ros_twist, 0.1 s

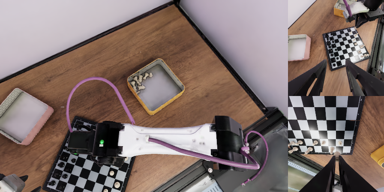R 229 31 105, 1 1 -100, 67 -74 -1, 7. L 258 272 204, 27 -61 -75, -91 -42 1, 43. Camera 152 -9 750, 29 -19 -94, -52 -86 2

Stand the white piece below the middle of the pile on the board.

right_twist: {linear: {x: -0.090, y: 0.117, z: 0.000}, angular: {x: 0.01, y: 0.00, z: 0.20}}
right_gripper: {position: 0.000}
left_twist: {linear: {x: 0.000, y: 0.000, z: 0.000}, angular: {x: 0.00, y: 0.00, z: 0.00}}
left_gripper: {position: 0.043}
